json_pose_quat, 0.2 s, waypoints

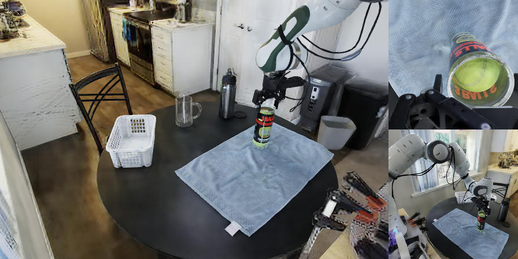R 651 -217 204, 0 0 -100, 28 96 0, 88. Camera 63 635 744, 67 -51 -55, -60 -80 1
{"arm": {"position": [0.651, -0.217, 0.204], "rotation": [0.001, 0.143, 0.990, 0.001], "gripper": 0.088}}

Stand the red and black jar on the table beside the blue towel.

{"arm": {"rotation": [0.001, 0.140, 0.990, 0.001], "gripper": 0.084}}
